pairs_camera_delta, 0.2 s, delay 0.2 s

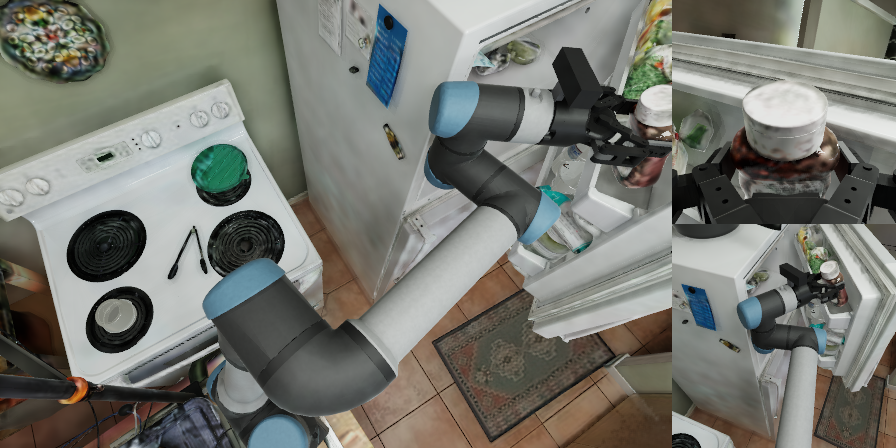R 441 -135 503, 99 10 -2, -9 83 -55, 75. Camera 1074, 0 -42 -91

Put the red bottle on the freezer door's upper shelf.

position x=+13 y=+21 z=+31 rotation rx=+4.8 ry=-7.3 rz=+4.6 grip=-40
